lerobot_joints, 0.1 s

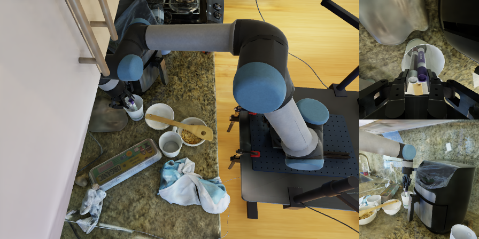R joints -191 -52 66 -91 -97 12, 692 -33 148, -24 -8 -97, -36 -92 17, 28. Camera 452 443 949, 3 -45 -89, -100 -7 0
{"j1.pos": -191.2, "j2.pos": -52.0, "j3.pos": 66.0, "j4.pos": -91.1, "j5.pos": -97.2, "j6.pos": 12.0, "grip.pos": 33}

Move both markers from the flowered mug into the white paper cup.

{"j1.pos": -191.5, "j2.pos": -51.6, "j3.pos": 67.1, "j4.pos": -92.4, "j5.pos": -97.4, "j6.pos": 11.9, "grip.pos": 0}
